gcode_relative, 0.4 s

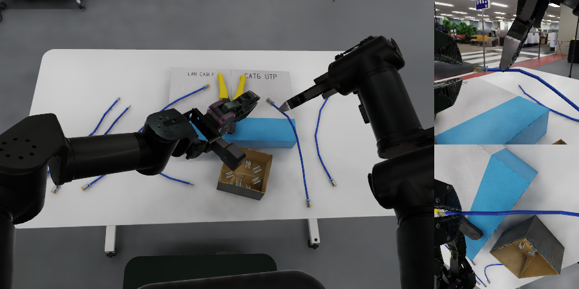R 555 -215 140, -7 65 -75, -59 58 56, 4. L 580 -141 136, 59 -75 -29, -22 20 -96, 20. Camera 131 20 862, 40 -7 -92, -2 -100 6

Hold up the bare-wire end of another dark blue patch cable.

T1 G91 G1 X0.1 Y5.2 Z-5.3 A-4.2 B-5.3 C3.0 S0.0
T2 G91 G1 X22.6 Y39.9 Z-2.6 A-0.6 B2.2 C1.8 S20.8
